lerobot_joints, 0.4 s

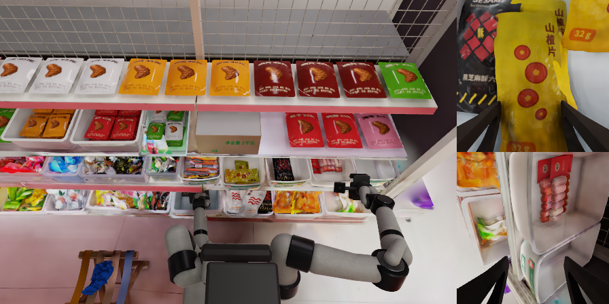R joints -67 100 -77 -94 -1 -16 -23, 383 -508 414, 62 0 -79, 79 0 62, 59. L joints 15 -9 5 -92 -12 42 0, 487 197 28, 60 10 -80, 13 -99 -2, 63. Camera -156 21 1486, 54 1 -84, 3 -100 1
{"right_j1.pos": -66.8, "right_j2.pos": 100.4, "right_j3.pos": -77.3, "right_j4.pos": -94.4, "right_j5.pos": -1.0, "right_j6.pos": -16.1, "right_j7.pos": -23.3, "right_grip.pos": 66, "left_j1.pos": 14.8, "left_j2.pos": -8.7, "left_j3.pos": 4.7, "left_j4.pos": -91.6, "left_j5.pos": -12.5, "left_j6.pos": 41.7, "left_j7.pos": 0.0, "left_grip.pos": 70}

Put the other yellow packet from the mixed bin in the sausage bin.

{"right_j1.pos": -66.8, "right_j2.pos": 100.4, "right_j3.pos": -77.3, "right_j4.pos": -94.4, "right_j5.pos": -1.0, "right_j6.pos": -16.1, "right_j7.pos": -23.3, "right_grip.pos": 67, "left_j1.pos": 14.9, "left_j2.pos": -8.7, "left_j3.pos": 4.7, "left_j4.pos": -91.6, "left_j5.pos": -12.5, "left_j6.pos": 41.6, "left_j7.pos": 0.0, "left_grip.pos": 54}
